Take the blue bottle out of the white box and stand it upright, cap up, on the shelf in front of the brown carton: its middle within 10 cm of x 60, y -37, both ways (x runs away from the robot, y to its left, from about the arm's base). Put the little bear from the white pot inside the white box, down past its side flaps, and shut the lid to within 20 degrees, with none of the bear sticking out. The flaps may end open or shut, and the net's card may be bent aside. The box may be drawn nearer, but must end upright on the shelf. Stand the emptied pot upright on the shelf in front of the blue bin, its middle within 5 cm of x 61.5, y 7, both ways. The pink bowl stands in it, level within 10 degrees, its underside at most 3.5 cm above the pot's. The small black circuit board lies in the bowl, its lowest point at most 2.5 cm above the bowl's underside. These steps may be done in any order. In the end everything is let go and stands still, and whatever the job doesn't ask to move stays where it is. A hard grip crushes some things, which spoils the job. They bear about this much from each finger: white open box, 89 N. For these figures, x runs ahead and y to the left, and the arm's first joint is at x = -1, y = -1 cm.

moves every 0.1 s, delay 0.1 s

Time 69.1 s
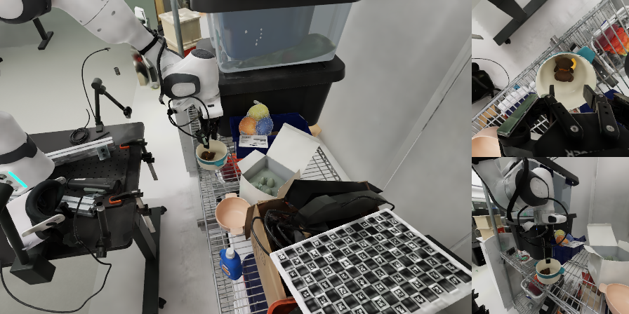C546 R474670437499600499545501589052e387532410

R502539500501504499500
R504540500500504499500
R506536501500503499500
R508528501500503499500
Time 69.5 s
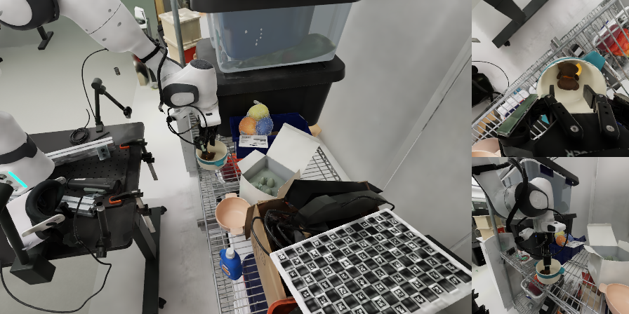C546 R472679437498600500546501589052e389535411

R510523501500503498500
R512520501499503498500
R513519501499503498500
R512519501
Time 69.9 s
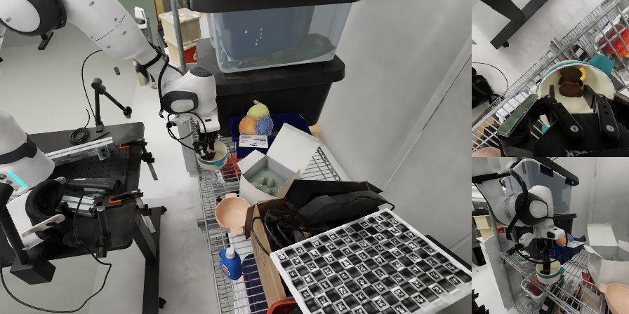C546 R472683437499600501547500588052e391538411

R512518501
R512518501
R512518501
R512516501
